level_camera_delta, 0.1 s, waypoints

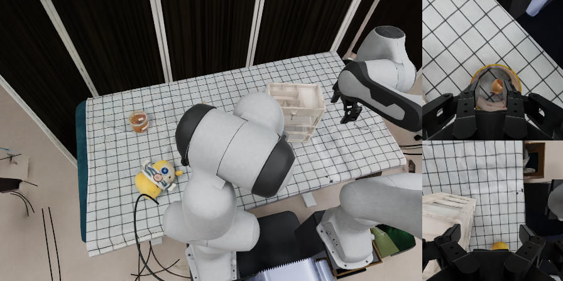R 449 803 596, -1 100 -2, 14 -2 -99, 85. L 218 1015 509, 21 97 -11, -46 0 -89, 34. Camera 1106, 0 86 51, 100 0 0

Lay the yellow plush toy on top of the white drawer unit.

L470463492501497504500
